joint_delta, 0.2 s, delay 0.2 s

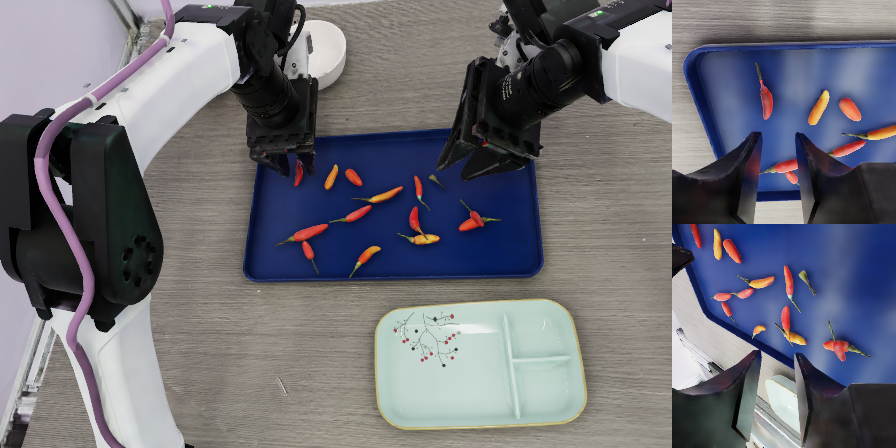R joints 29 127 103 -39 -28 39, 393 24 90, 14 61 -78, -2 -79 -62, 28. L joints -9 124 99 -53 -1 -11, 424 231 48, 21 -2 -98, 3 -100 2, 29. Camera 0 0 704, 44 22 -87, 10 -97 -20

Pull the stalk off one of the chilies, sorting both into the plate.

R505549573456459497499 L508544571445489487499
